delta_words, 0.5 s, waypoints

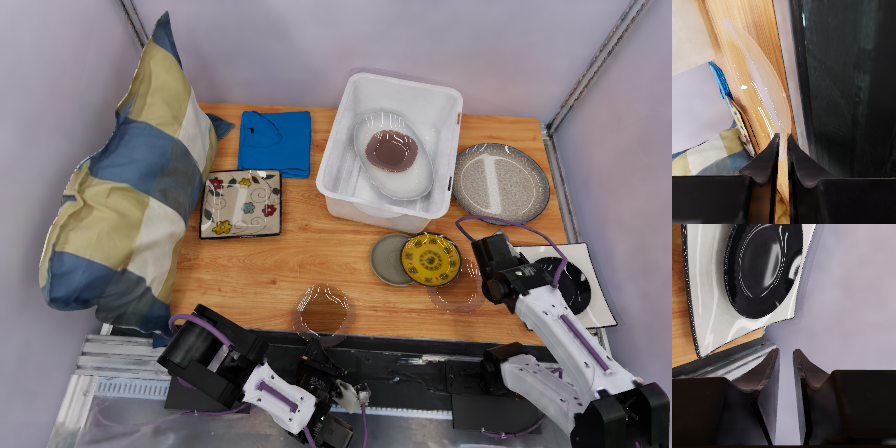R 451 831 285, 71 61 35, 54 -79 29, 15. L -40 930 192, 30 53 79, -20 85 -49, 4. Camera 959, 0 88 47, 100 -1 0

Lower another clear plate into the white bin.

R right 0 L left 2 up 5 tipnear 1 close 4
